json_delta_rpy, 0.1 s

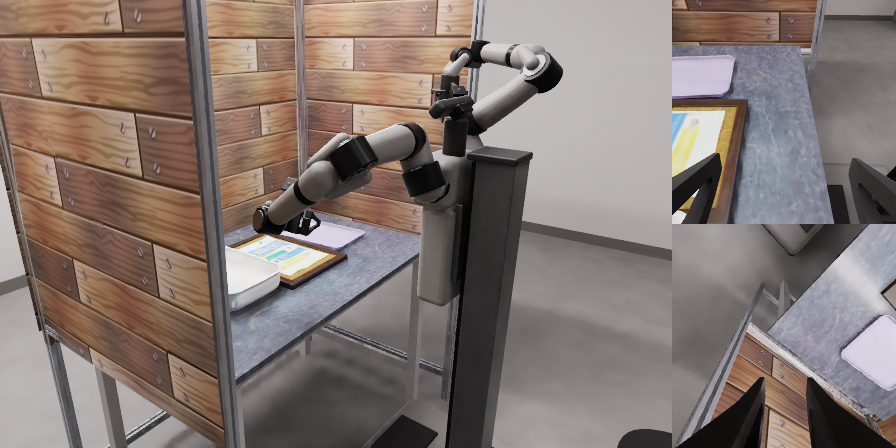R 192 -265 504, 1 0 -100, 71 71 1, 26. L 353 225 262, 0 -95 -33, -100 0 0, 80. Base. Camera -557 1212 739, 59 -73 -34, -78 -63 0

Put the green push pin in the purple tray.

{"left": {"grip": 0.88}, "base": {"forward": 5.0, "left": 0.4, "turn_left": 0.0}}
